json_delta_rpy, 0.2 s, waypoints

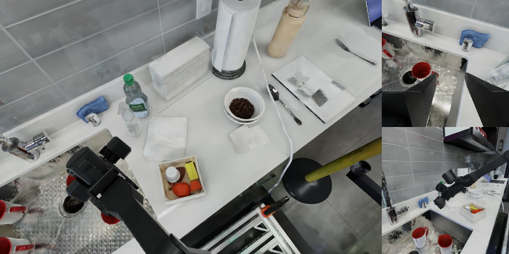R 456 149 138, 74 21 -63, 35 -93 10, 44. Camera 149 0 750, 37 -23 -90, -52 -85 0

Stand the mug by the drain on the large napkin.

{"arm": {"position": {"x": -2.3, "y": 58.6, "z": -40.7}, "rotation": {"roll": -3.0, "pitch": 6.2, "yaw": 6.8}, "grip": 0.46}}
